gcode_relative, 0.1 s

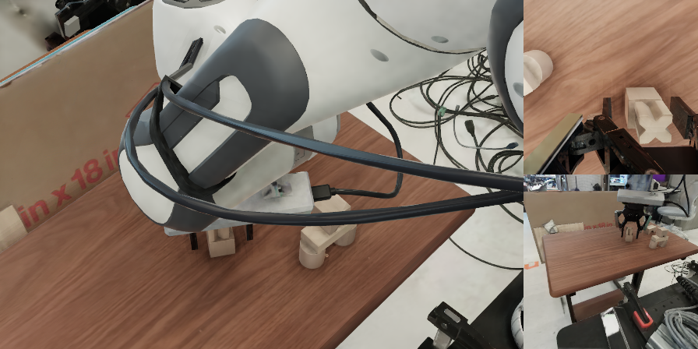R 591 -1 23, -1 0 -100, 50 86 0, 58. Camera 187 302 751, 47 -42 -78, -67 -74 0

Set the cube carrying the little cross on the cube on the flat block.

G91 G1 X-0.8 Y0.0 Z0.4 A0.1 B0.2 C0.1 S18.3
